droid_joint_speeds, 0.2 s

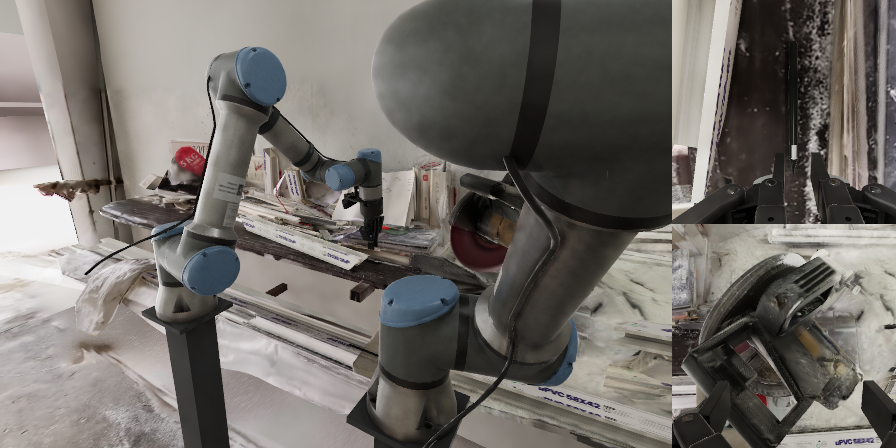R joints -73 -54 -112 -76 82 15, 377 -374 431, 49 0 -87, -2 -100 -2, 88. L joints -104 -111 -109 -44 92 -105, 540 51 70, 12 1 -99, 99 1 12, 20. Camera -496 -484 501, 80 53 -29, 55 -84 0

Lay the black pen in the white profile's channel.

[0.00, 0.00, 0.00, 0.00, 0.00, 0.00, 0.00, 0.00, -0.02, -0.01, 0.03, 0.00, 0.00, 0.77]
